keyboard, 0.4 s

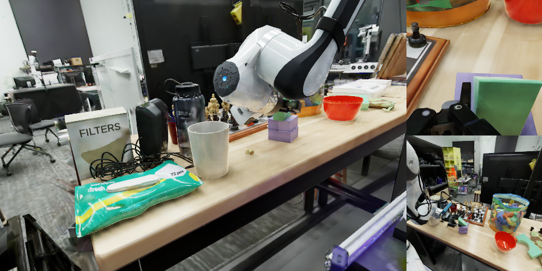R 245 172 695, 60 39 70, 77 -3 -64, 65. Camera 271, -3 32 95, 100 8 0

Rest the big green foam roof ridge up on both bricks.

> r1 w1
